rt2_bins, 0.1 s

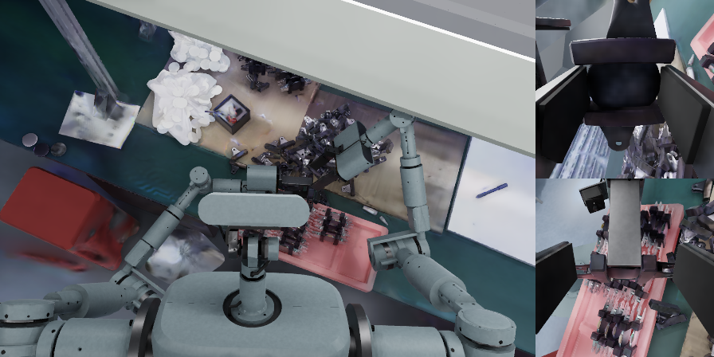R 446 -158 217, -31 65 -69, 91 -1 -42, 73. L 422 -135 166, -1 -100 0, -42 0 -91, 50. Camera 44 -17 1339, 33 0 -94, 2 -100 1

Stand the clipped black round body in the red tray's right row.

0 126 130 125 128 128 128 41 128 128 128 128 128 128 228
